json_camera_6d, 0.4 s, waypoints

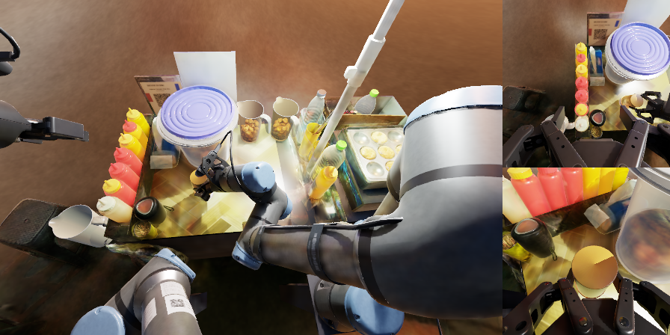R -177 52 706, -66 10 74, 42 -77 48, 64. L -392 -62 416, -5 3 100, 100 -5 5, 88. Camera 752, 3 -51 -86
{"right": {"position": [-0.177, 0.052, 0.706], "rotation": [-0.621, -0.626, -0.471, 0.419, -0.773, 0.475], "gripper": 0.064}, "left": {"position": [-0.392, -0.062, 0.416], "rotation": [-0.055, -0.998, 0.023, 0.997, -0.053, 0.052], "gripper": 0.088}}

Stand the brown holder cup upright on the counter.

{"right": {"position": [-0.177, 0.026, 0.661], "rotation": [-0.617, -0.626, -0.476, 0.418, -0.774, 0.476], "gripper": 0.064}, "left": {"position": [-0.392, -0.062, 0.416], "rotation": [-0.055, -0.998, 0.023, 0.997, -0.053, 0.052], "gripper": 0.088}}
